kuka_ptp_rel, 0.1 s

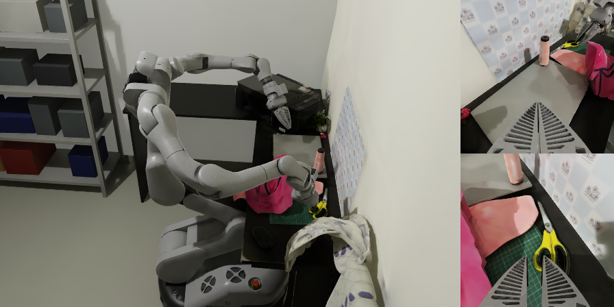R joints -37 -50 -51 -87 24 -47 50, 367 -172 39, 28 46 -84, 85 -52 0, 27. L joints 52 74 33 -86 -39 26 -60, 336 318 134, 39 -58 -71, -83 -56 0, 0. Base. Camera 6 -1528 1236, 2 83 -56, 100 -2 0

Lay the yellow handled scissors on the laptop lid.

R: PTP_REL {A1 0.00, A2 0.26, A3 -0.16, A4 0.57, A5 -0.16, A6 0.44, A7 -0.04}
R: GRIP(27.2)
